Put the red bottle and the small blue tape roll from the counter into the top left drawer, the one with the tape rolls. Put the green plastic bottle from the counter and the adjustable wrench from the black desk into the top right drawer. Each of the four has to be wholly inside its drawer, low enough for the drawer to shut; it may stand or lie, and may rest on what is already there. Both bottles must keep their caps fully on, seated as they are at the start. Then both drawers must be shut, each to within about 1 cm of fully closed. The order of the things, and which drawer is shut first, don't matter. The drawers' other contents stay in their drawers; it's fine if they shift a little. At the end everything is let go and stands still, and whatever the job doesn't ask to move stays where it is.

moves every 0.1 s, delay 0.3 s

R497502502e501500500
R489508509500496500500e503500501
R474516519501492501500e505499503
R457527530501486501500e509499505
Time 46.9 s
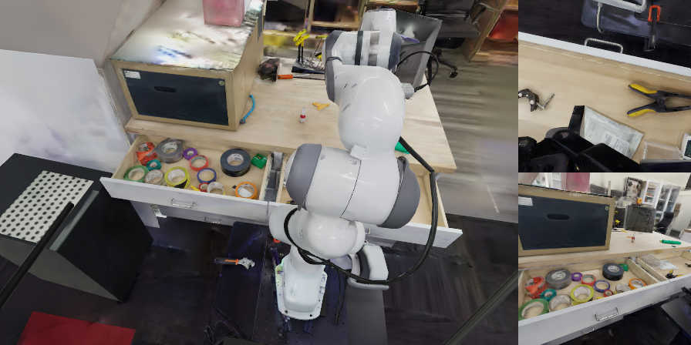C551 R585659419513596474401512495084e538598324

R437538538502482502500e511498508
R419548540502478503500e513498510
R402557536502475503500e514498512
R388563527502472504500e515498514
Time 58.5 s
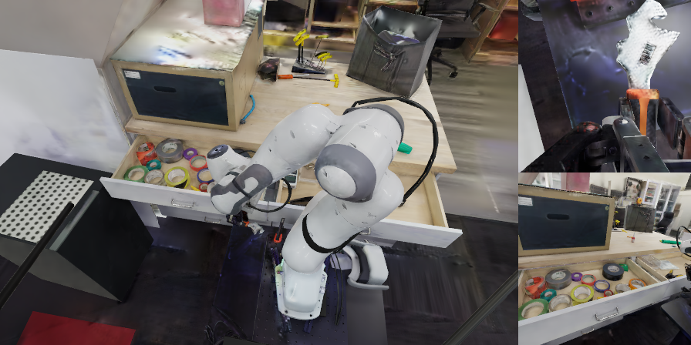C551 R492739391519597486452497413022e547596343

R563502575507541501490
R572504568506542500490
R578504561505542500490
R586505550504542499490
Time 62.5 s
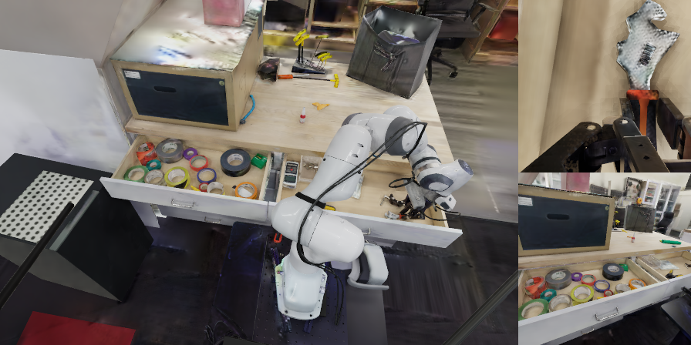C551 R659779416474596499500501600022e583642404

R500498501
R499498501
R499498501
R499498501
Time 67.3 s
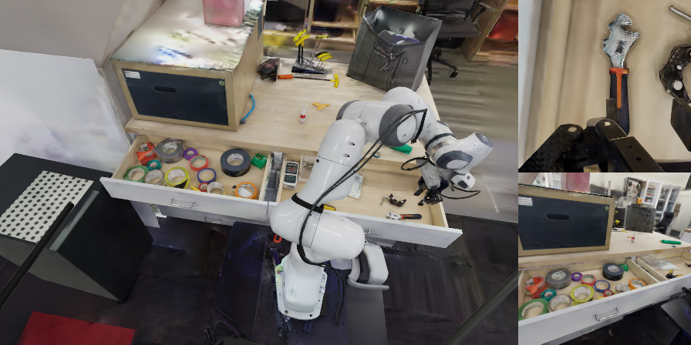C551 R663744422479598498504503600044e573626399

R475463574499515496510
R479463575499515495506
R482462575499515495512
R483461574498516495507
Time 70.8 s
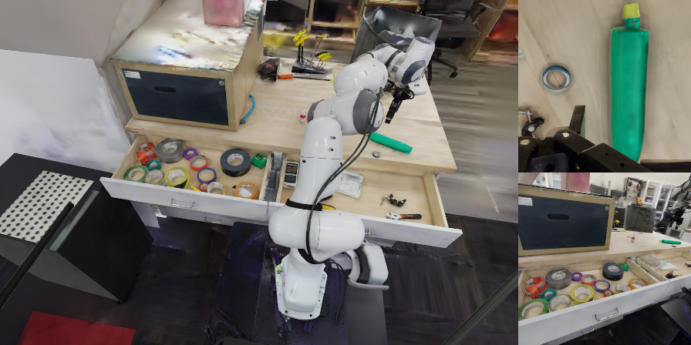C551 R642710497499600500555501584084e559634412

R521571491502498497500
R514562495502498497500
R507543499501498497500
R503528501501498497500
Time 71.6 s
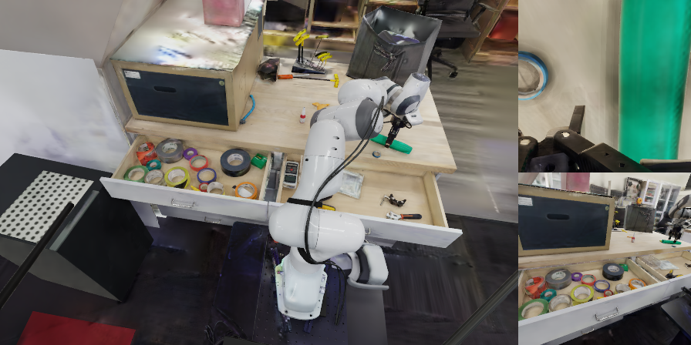C551 R650741492500600501554499584084e563643416

R503500500501498498500
R503500500
R502500499
hold
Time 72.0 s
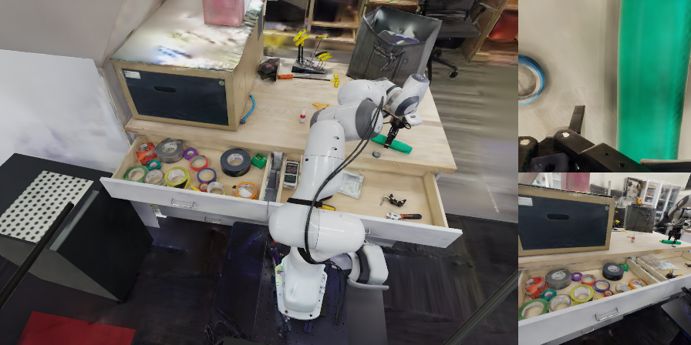C551 R650741493500600501553499585084e563643416

hold
hold
R498499500
R498498500
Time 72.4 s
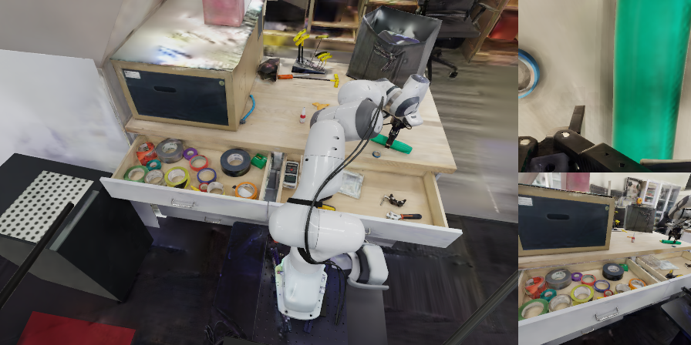C551 R651741493502600502552497585084e563643416

R498498500
R498498499
hold
hold
hold
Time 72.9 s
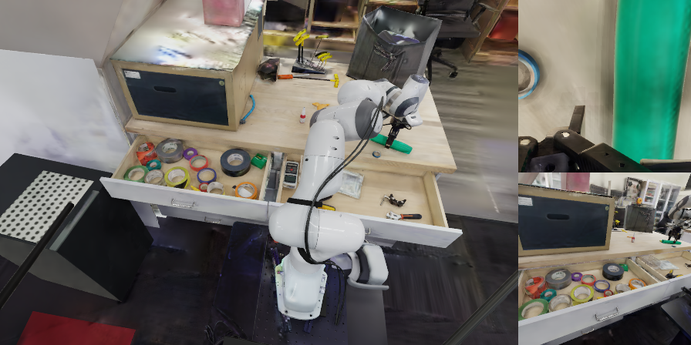C551 R651741493502600502552497586084e563643416

hold
hold
hold
hold
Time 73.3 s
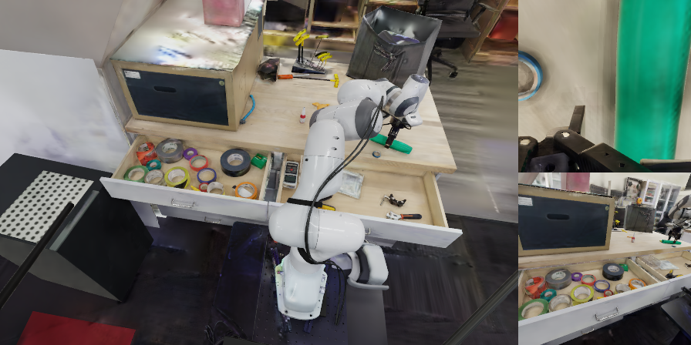C551 R651741493501600502552497585084e562643416

R501500500500500499460
R501500500500500499460
R501500500500500500460
R501500499500500500460
R501500499500500500460
R501500499500500500460
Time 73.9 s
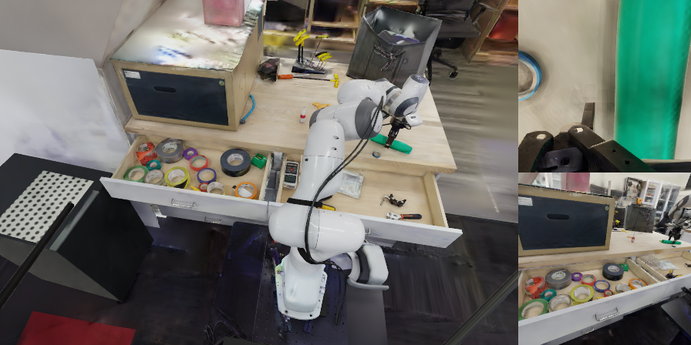C551 R651741493502600502552497585062e562643416

R500500499500500500460
R500500499500500500460
R500500499500500500460
R500500499500500500460
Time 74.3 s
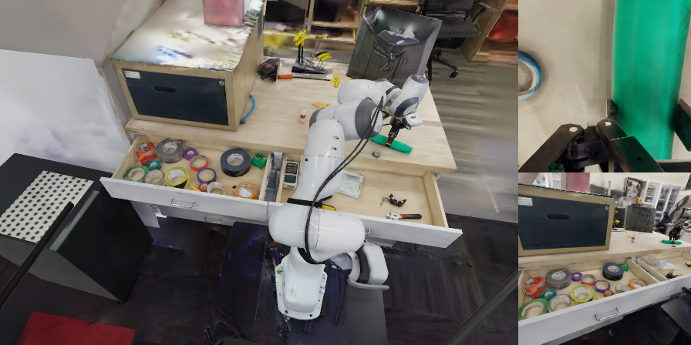C551 R651741493502600503552497585041e562642416

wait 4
R500493500
R500485500
R499469499
R499453497499498500490
R493451486499489501490
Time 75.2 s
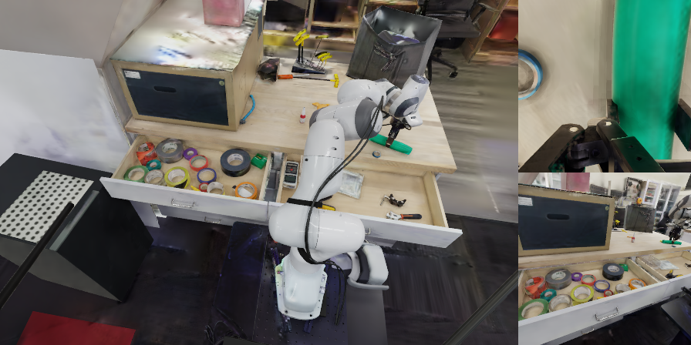C551 R651741492502600503552497585041e562641415

R486456475499481502490
R480471461499470502490
R475483451498463503490
R474492447499458502490
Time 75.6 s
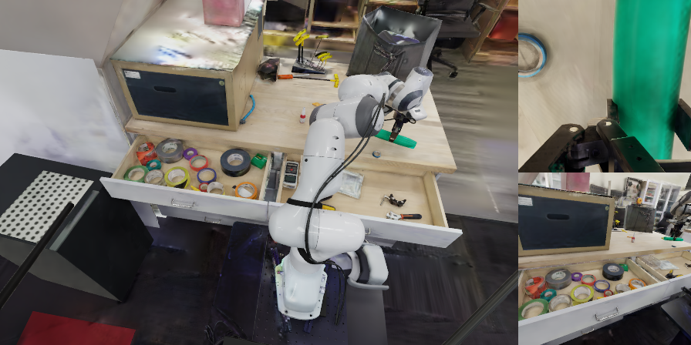C551 R652729491504600504544495589041e560635412

R473495447500456501490
R473495449501455501490
R473494451502454501490
R474492453502454501490
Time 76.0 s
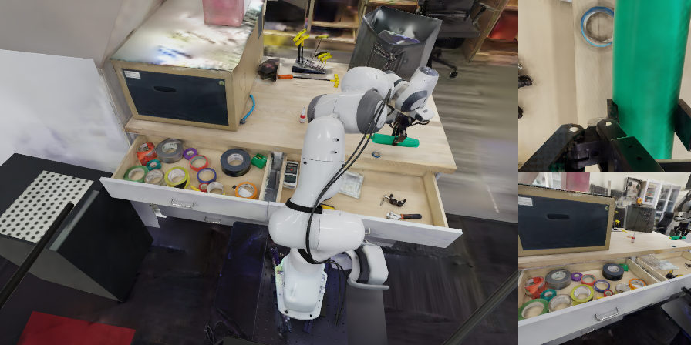C551 R647727477501600501506499600040e557624405

R476491453502454501490
R477490453502455501490
R478490454503455501490
R480493455503456501490
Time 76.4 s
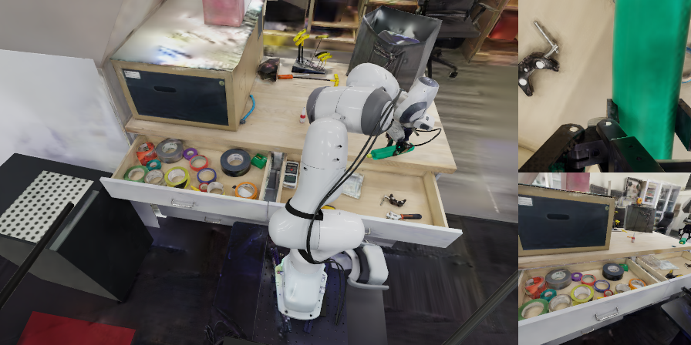C551 R640727462499600500459499591040e555614394

R481495456503458501490
R484506460503462500490
R487516464503466500490
R494536476503476499490
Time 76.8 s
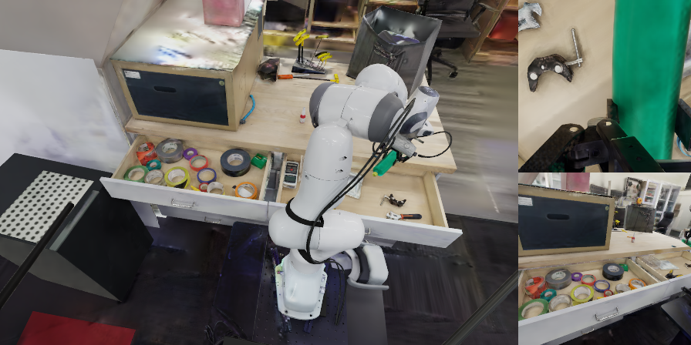C551 R634728448497600499422498563040e554606383

R501551487502484499490
R507563499502493499490
R513570507
R519574510
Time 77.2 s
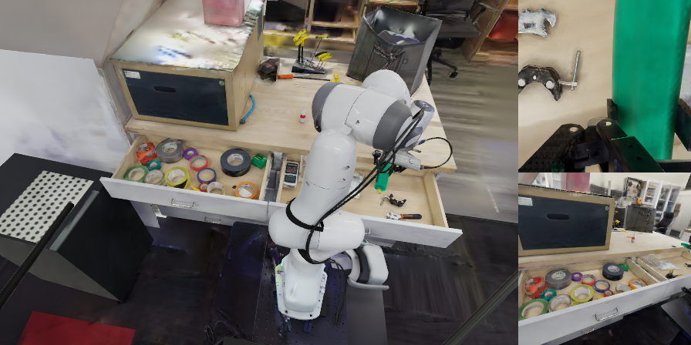C551 R627737438496600500407496536040e555604379

R522575512500502498490
R524567513500503498490
R525560515501503498490
R525549515501503498490
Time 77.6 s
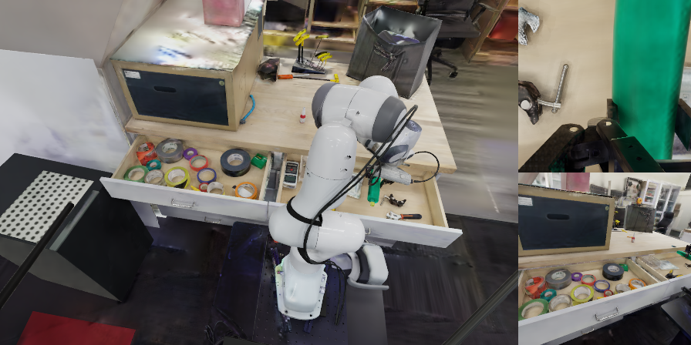C551 R625757438495600501405496532040e558611390

R523540515502503499490
R522529514502503499490
R521521513503504499490
R521513511503504499490
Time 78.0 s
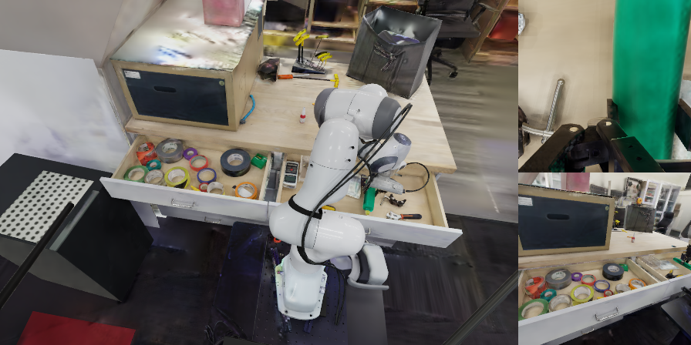C551 R626773439496600499405497531040e562620400

R519507510503504499490
R519504509502504499490
R518503508502504499490
R517503508502504499519
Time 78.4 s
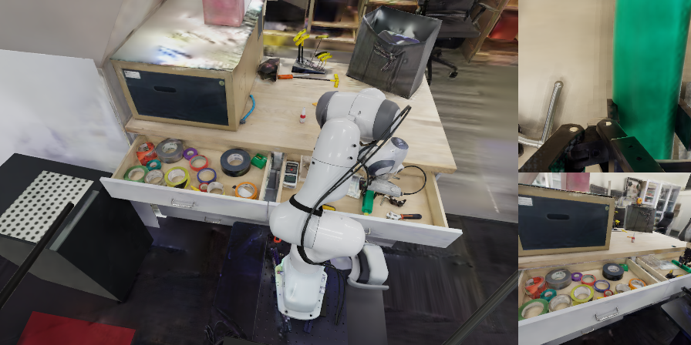C551 R627777440496600499405497531040e564624403

R517504507502504500519
R515504506502503500519
R511504503501502500512
R504504501
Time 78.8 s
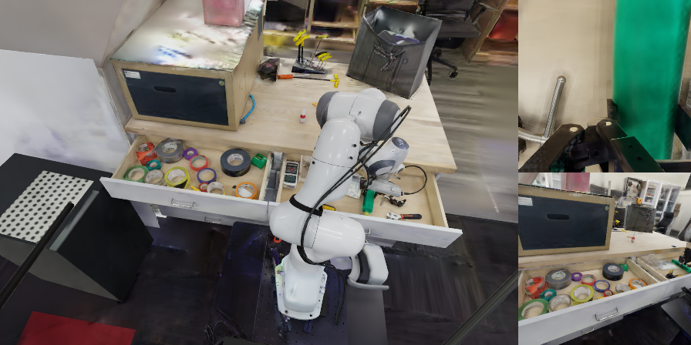C551 R628777442497600500405497532047e565625403

R499503500
R496502500
R496500500
R497499500
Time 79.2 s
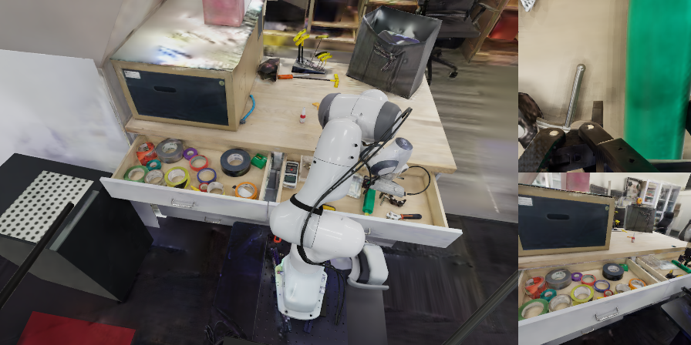C551 R632778443498600501406498534060e566627404

R498498500
R498498500
R498498499
R498498499
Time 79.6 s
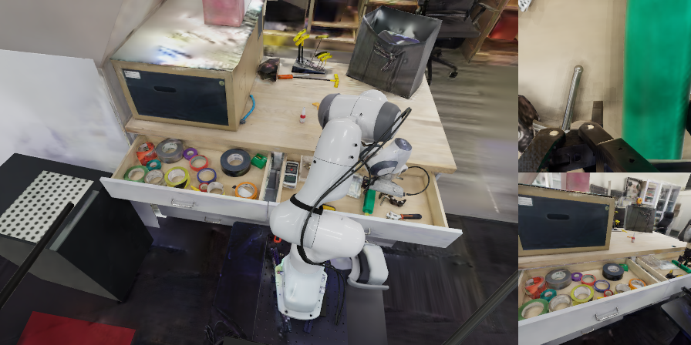C551 R632779443498600501406497534060e566627404

R499498499
R499498500
R499498500
R499498500
R499497500
R499498500
R499498499
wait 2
R499500498
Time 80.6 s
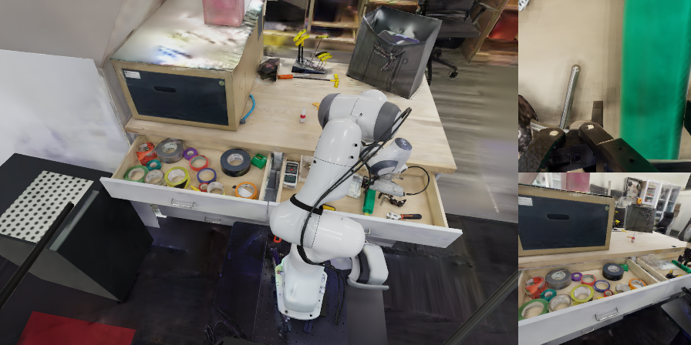C551 R631778443497600501406497534060e566627404

R499500498
R500500498
R500500498
hold
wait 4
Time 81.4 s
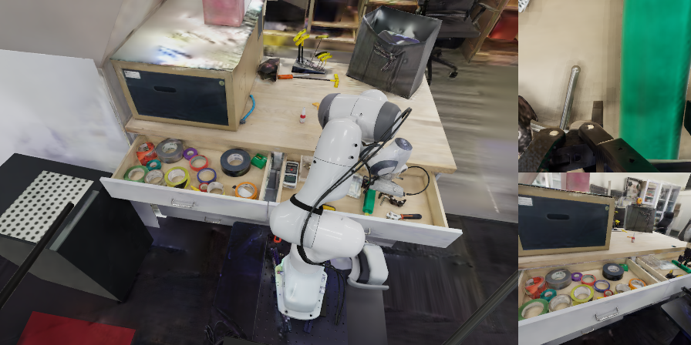C551 R631778443497600501406497534060e566627404

R499494499
R499488498
R498470494
R496454492499499499500
R494435487498499498500
R491421484498500497500
R491424472499500498492
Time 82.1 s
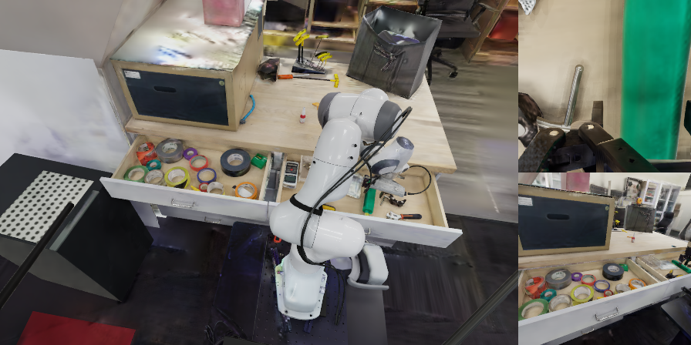C551 R632773442497600502406497534060e564622401

R491432461500499498492
R496454441500497499482
R502473427501496500488
R506487419501494500477
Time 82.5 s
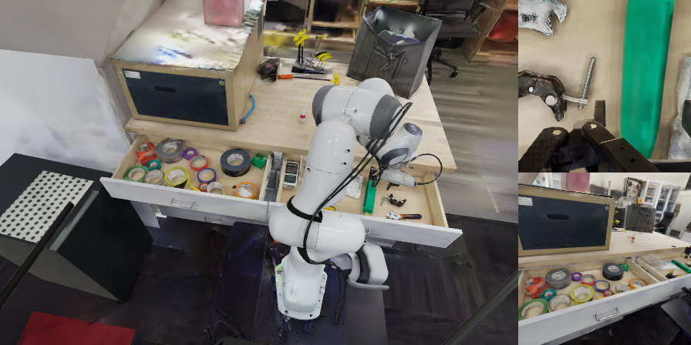C551 R633752436501600501405500532051e558611389

R510493418502492499486
R515495420503491497474
R518495423504491496484
R518497432504492495478
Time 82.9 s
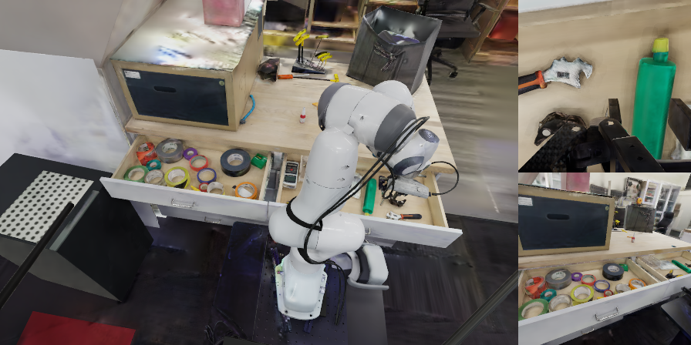C551 R633746412498600500404498528029e557602373

R519500440503492495484
R518513461502493495490
R517526478501495495500
R517536496500497495500
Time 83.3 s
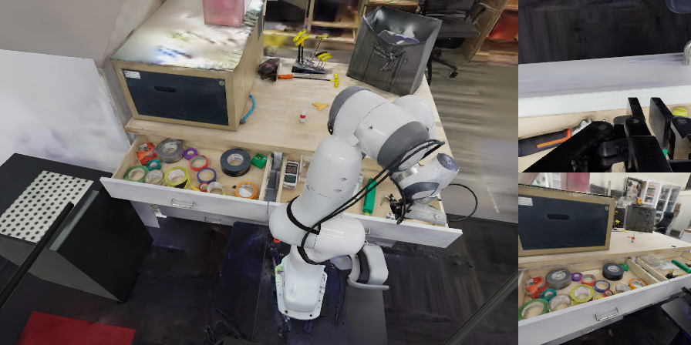C551 R637747389497600504402497522003e560600364

R517544503497498495500
R518539504495498495500
R521532503494498496500
R522520501495499496500
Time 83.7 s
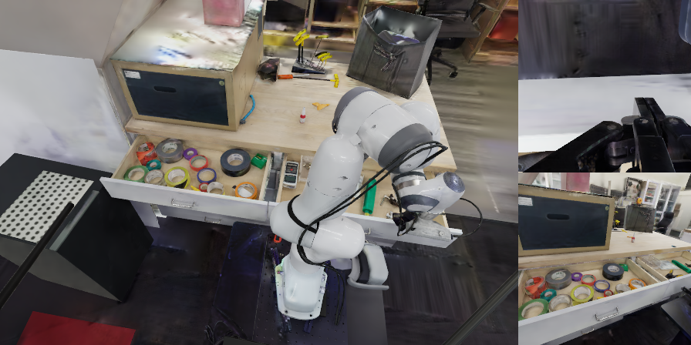C551 R636753385498599510402496519000e563602366

R522510500497500496500
R521504499498500495500
R520502499498500495500
R518501499498500496500
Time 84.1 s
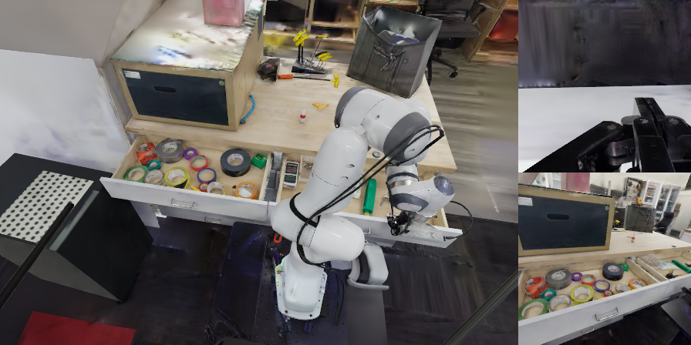C551 R636761386497600506402496517000e566606375

R517502500498500496500
R515502500498500497500
R510503500
R505503499
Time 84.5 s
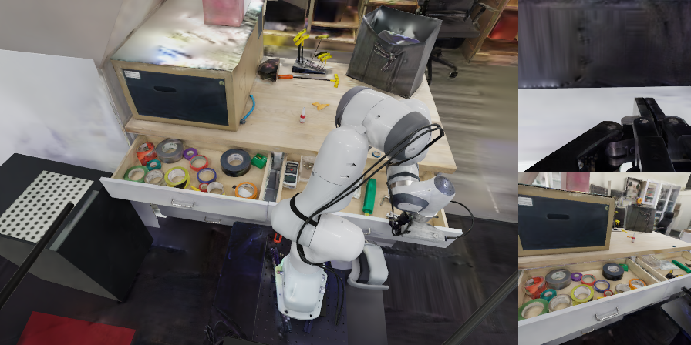C551 R639761386499600506402498517000e567607376

R502502500
hold
hold
R499498501
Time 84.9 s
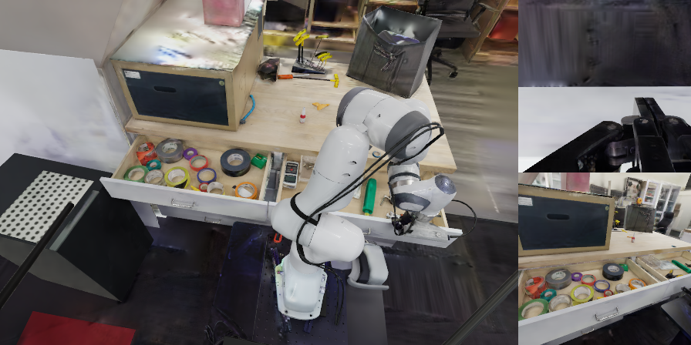C551 R642762386501600504401501517000e568608378

R499498500
R499498500
R499498500
R499498501
R499498501
R499498501
R499498501
R499498501
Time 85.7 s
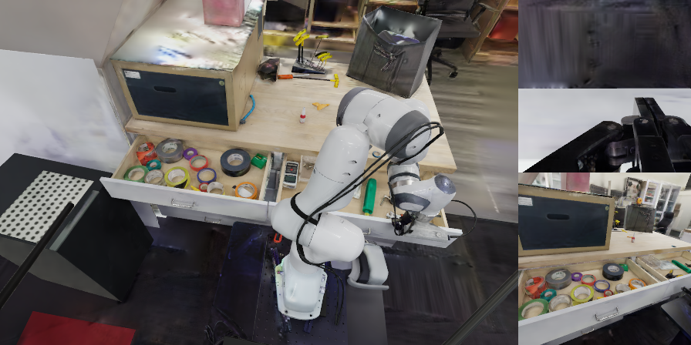C551 R642762386501600504401501517000e568608378

R498498500
R498499500
R498500499
R498500499
R498500499
